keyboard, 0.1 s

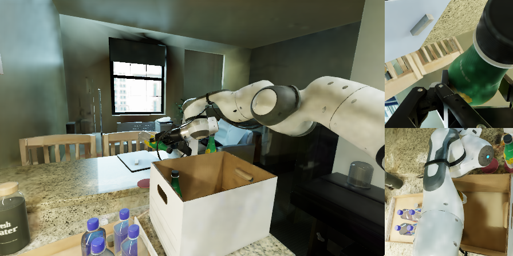R -190 270 951, -92 36 18, -35 -49 -80, 62. Camera 549, 1 19 98, 100 -4 0

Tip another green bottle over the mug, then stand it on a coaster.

> x40
